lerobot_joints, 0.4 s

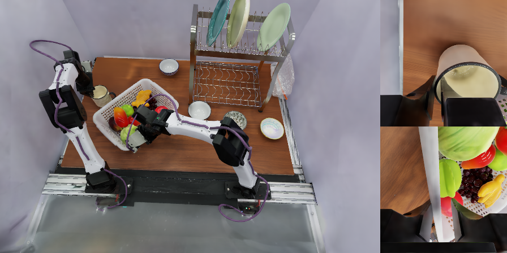R joints 65 118 96 -39 3 -76, 250 135 103, 23 41 -88, 58 67 47, 29. L joints 21 126 107 -52 0 9, 445 478 75, 31 12 -94, 21 -98 -6, 7. Camera -158 -35 916, 46 0 -89, 3 -100 2
{"right_j1.pos": 65.3, "right_j2.pos": 118.1, "right_j3.pos": 95.7, "right_j4.pos": -38.9, "right_j5.pos": 2.6, "right_j6.pos": -75.8, "right_grip.pos": 33, "left_j1.pos": 20.7, "left_j2.pos": 125.7, "left_j3.pos": 107.0, "left_j4.pos": -51.5, "left_j5.pos": -0.1, "left_j6.pos": 9.1, "left_grip.pos": 8}

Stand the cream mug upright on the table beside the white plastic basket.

{"right_j1.pos": 64.9, "right_j2.pos": 120.5, "right_j3.pos": 94.4, "right_j4.pos": -36.2, "right_j5.pos": 2.7, "right_j6.pos": -76.3, "right_grip.pos": 33, "left_j1.pos": 20.9, "left_j2.pos": 125.8, "left_j3.pos": 106.1, "left_j4.pos": -50.9, "left_j5.pos": 0.3, "left_j6.pos": 9.3, "left_grip.pos": 0}
